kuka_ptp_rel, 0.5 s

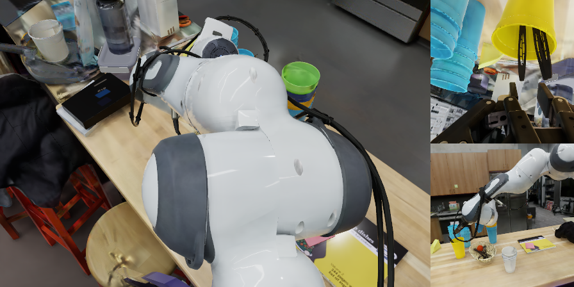R joints 18 16 38 -120 25 185 -51, 585 -460 195, 67 -38 -64, 34 92 -19, 29. Camera -12 23 813, 46 -42 -78, -69 -73 -1

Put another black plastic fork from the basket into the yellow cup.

PTP_REL {A1 11.28, A2 -1.58, A3 -15.43, A4 6.40, A5 -20.14, A6 -23.15, A7 25.45}
